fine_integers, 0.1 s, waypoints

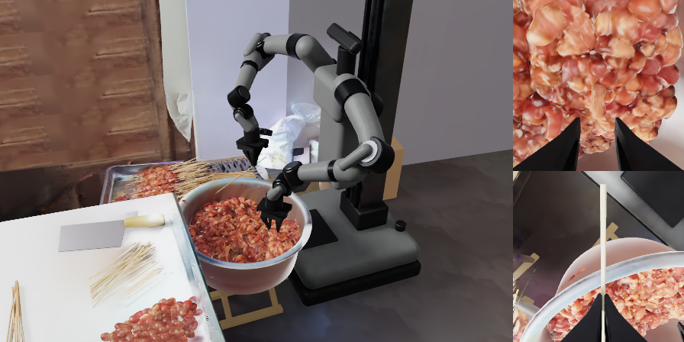R 264 -107 466, -1 17 -99, -62 77 14, 2. L 289 165 387, 0 0 -100, -73 68 0, 29. Camera 825 1505 1601, -28 -78 -56, -94 33 0
26386,-10684,46607,-10226,29100,2532,168,28936,16510,38676,12521,-28798,-50,2867

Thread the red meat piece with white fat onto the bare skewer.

25408,-12934,46513,-10534,29193,1604,0,28708,16550,38562,12481,-28831,25,3006
